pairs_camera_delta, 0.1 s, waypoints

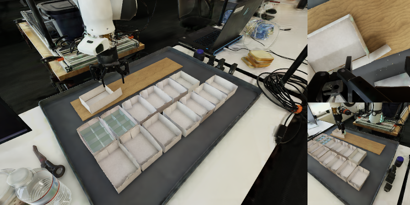R -169 -80 631, -1 70 72, 94 -24 25, 77. Camera 469, 1 -70 -72

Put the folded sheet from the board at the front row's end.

position x=-3 y=-3 z=+2 rotation rx=+0.0 ry=+1.1 rz=+0.9 grip=+1
